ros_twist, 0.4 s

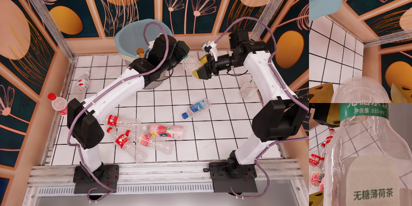R 370 -147 279, 17 85 -50, 88 -36 -32, 59. L 423 -79 324, 73 -54 -42, 6 -56 83, 54. Camera -107 26 855, 49 1 -87, -2 -100 -2

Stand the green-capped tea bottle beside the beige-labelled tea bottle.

right_twist: {linear: {x: 0.000, y: 0.000, z: 0.000}, angular: {x: 0.00, y: 0.00, z: 0.00}}
right_gripper: {position: 0.049}
left_twist: {linear: {x: -0.001, y: 0.000, z: 0.001}, angular: {x: 0.01, y: 0.00, z: 0.00}}
left_gripper: {position: 0.029}
